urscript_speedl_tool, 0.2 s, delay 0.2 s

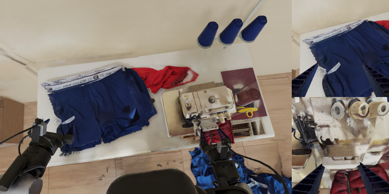R 301 898 90, -17 28 94, 98 -1 18, 74. L -356 788 105, 12 59 80, 99 2 -16, 103. Camera 978, 0 96 26, 100 0 0

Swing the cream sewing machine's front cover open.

speedl(in_tool([-0.012, -0.002, -0.017, 0.00, 0.01, 0.00]), a=5) # right
rq_move(98) # right
speedl(in_tool([0.000, 0.000, 0.000, 0.00, 0.00, 0.00]), a=5) # left
rq_move(0) # left
